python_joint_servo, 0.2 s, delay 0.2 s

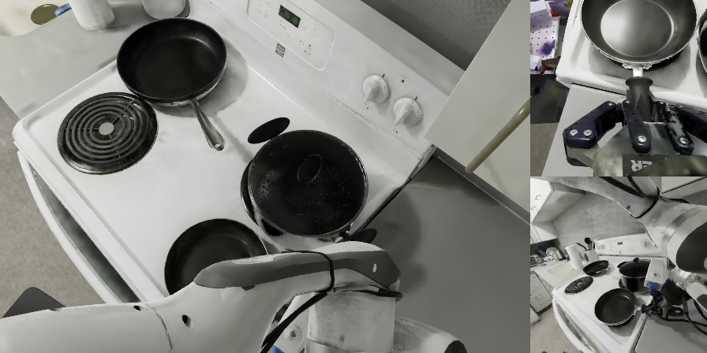R joints -28 12 -20 -121 29 104 32, 381 -261 56, 2 57 -82, 100 -8 -4, 23. Camera 260 -288 825, 40 23 -89, 49 -87 0
arm.servo_j([-0.491, 0.215, -0.342, -2.105, 0.509, 1.807, 0.552])
arm.gripper.move(0.023)

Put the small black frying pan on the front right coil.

arm.servo_j([-0.494, 0.220, -0.338, -2.110, 0.543, 1.816, 0.522])
arm.gripper.move(0.053)
